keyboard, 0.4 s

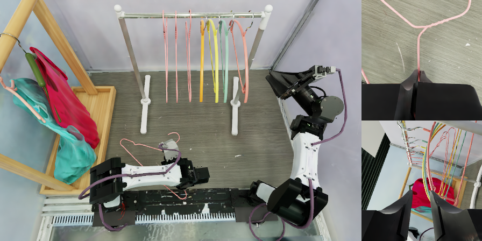R 306 510 431, -59 -22 78, 6 95 31, 31. L -32 858 225, -28 70 65, 92 -1 40, 3. Camera 947, 1 89 46, 100 -1 0

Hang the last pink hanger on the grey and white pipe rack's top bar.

L> d1 r4 s1 x3
